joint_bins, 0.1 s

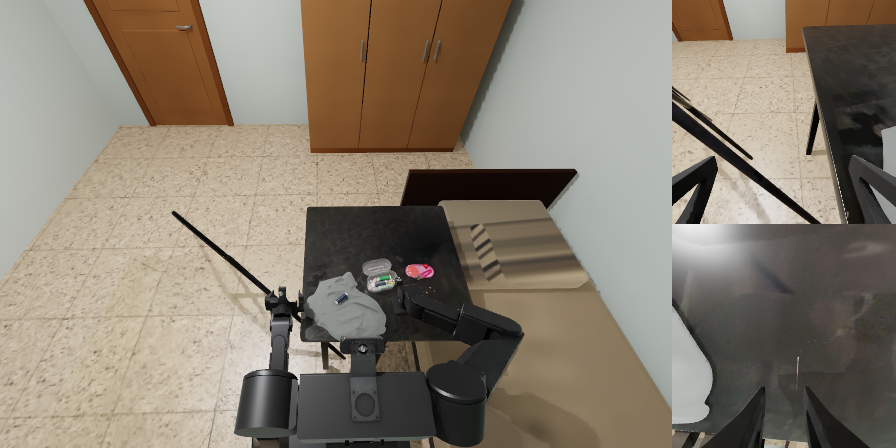R joints -46 44 75 -106 -66 -51 78, 368 -219 33, -1 0 -100, 15 -99 0, 28. L joints -4 -5 2 105 4 0 -33, 441 241 70, 93 2 -38, 2 -100 -2, 99. Camera -98 65 1167, 63 -2 -78, -2 -100 1

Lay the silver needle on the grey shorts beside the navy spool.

128 128 128 128 128 128 128 70 128 128 128 128 128 128 128 255
